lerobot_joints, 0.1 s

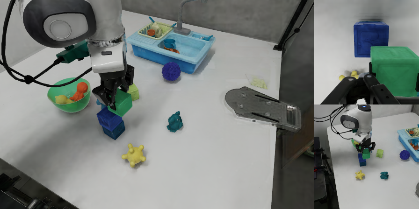R joints 22 29 -30 -129 31 151 67, 525 -99 151, 1 1 -100, 99 -14 1, 49. Camera 214 -369 556, 63 29 -72, 43 -90 1
{"j1.pos": 21.6, "j2.pos": 28.9, "j3.pos": -29.6, "j4.pos": -129.0, "j5.pos": 31.1, "j6.pos": 151.2, "j7.pos": 66.8, "grip.pos": 56}

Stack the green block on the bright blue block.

{"j1.pos": 25.1, "j2.pos": 26.2, "j3.pos": -31.2, "j4.pos": -132.5, "j5.pos": 29.5, "j6.pos": 151.7, "j7.pos": 70.1, "grip.pos": 11}
